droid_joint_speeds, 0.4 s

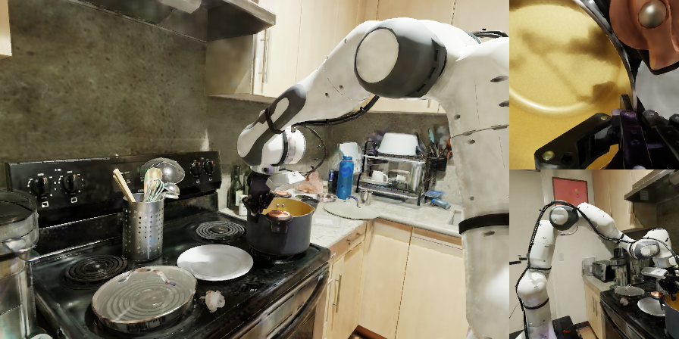R joints -10 17 -15 -110 5 138 -21, 604 -282 130, 17 -10 -98, 15 99 -7, 4. Camera 86 464 441, 57 -80 -17, -81 -59 6

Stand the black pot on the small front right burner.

[0.00, 0.02, 0.01, -0.01, 0.01, 0.03, 0.00, 1.00]
